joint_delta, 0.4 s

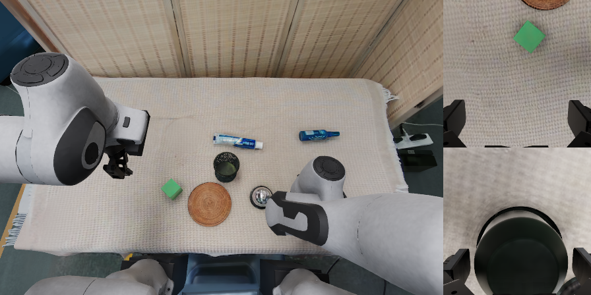R joints -16 -7 25 -174 10 160 113, 258 -223 44, -14 -1 -99, -37 93 4, 85. L joints 0 -41 1 -154 0 114 46, 330 251 306, 0 0 -100, -100 2 0, 85. Camera 133 3 876, 37 3 -93, 6 -100 -1

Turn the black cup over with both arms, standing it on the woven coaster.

R502496499498504498497447 L495560506540425458459500
